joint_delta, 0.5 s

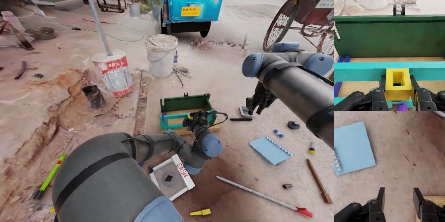R joints -88 -103 -81 -100 89 -188, 523 -424 270, -24 -4 -97, -17 99 0, 41. L joints -130 -121 -109 7 131 -32, 553 -102 170, 85 15 -51, 17 -99 0, 32. Camera 94 4 750, 66 6 -75, 6 -100 -3

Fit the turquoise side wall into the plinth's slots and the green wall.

R500500500500500500501 L494494512491504495468
